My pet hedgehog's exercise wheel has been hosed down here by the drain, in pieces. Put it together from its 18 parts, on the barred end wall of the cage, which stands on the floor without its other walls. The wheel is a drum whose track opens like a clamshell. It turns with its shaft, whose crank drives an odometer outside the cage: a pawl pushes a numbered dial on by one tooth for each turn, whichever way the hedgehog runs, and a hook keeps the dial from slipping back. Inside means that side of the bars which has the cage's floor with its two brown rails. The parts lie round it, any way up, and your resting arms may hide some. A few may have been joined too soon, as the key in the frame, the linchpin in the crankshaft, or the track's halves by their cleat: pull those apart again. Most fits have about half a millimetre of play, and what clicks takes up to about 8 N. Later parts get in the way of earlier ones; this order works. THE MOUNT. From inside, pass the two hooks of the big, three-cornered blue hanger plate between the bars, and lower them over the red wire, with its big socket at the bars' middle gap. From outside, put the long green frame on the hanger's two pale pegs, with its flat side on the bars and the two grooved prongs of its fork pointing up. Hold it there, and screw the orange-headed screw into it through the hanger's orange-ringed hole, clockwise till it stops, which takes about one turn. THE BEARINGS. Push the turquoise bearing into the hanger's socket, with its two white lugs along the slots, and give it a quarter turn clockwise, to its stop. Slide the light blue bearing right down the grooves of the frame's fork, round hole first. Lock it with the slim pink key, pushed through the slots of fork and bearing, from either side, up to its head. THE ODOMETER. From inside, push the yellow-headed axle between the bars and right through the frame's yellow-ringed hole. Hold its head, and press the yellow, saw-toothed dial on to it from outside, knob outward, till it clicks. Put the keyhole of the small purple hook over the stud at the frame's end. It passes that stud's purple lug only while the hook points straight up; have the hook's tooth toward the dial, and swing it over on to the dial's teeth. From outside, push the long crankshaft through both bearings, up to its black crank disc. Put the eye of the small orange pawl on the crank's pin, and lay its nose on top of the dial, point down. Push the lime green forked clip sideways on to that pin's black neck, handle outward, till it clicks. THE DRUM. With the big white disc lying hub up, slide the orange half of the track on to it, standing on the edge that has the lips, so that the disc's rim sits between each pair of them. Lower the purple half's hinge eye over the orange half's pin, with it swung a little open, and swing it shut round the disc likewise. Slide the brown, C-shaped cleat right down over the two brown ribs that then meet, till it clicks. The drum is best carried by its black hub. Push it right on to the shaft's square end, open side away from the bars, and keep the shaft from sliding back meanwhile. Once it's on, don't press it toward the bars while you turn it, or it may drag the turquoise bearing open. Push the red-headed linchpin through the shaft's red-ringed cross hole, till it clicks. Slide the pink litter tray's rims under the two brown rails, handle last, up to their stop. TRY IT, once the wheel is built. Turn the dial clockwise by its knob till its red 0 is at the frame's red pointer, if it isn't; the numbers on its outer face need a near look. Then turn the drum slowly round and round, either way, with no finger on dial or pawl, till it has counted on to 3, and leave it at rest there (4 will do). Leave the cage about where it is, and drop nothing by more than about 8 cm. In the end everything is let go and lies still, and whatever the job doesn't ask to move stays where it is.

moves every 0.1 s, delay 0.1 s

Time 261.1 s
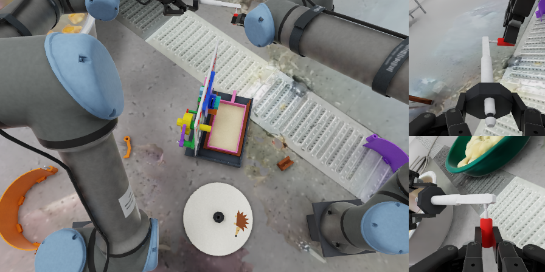C569 R531652405440548564576560526013 L502646419589544511488545412051

R499502497
R500502497
R500502497
R500501497
R500501498
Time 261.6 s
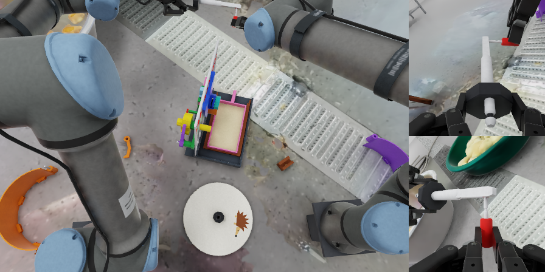C569 R530653403440548564576560526013 L502646419589544511488545412051

R500501498
R500501498
R500501498
R500501498
R500501498
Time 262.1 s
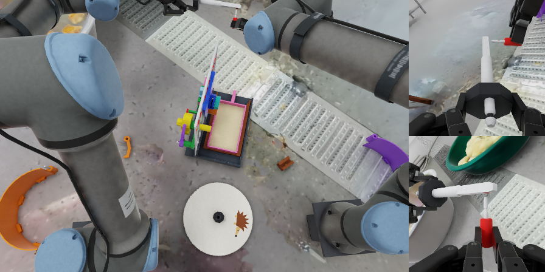C569 R530653402440548564576560526013 L501646419589544511488545412051

R500501498
R500501498
R500501498
R500501498
R501501498
